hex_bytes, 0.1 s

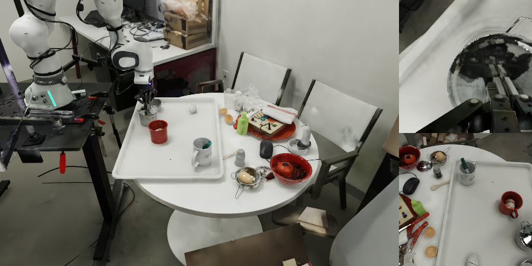R -262 737 1237, -4 100 0, 71 3 70, 3. Camera 828, 0 59 81, 100 0 0

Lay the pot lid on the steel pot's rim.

800800800800800800FFD
